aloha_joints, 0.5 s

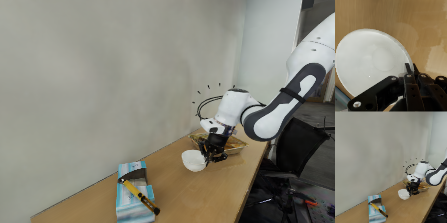R joints 10 9 0 -139 -7 163 -75, 549 101 102, 27 0 -96, -96 -1 -27, 5. Camera 380 676 475, 54 -81 -23, -83 -56 1
[0.179, 0.151, -0.001, -2.434, -0.130, 2.850, -1.306, 0.05]

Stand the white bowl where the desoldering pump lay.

[0.125, 0.139, -0.049, -2.446, -0.135, 2.853, -1.285, 0.00]
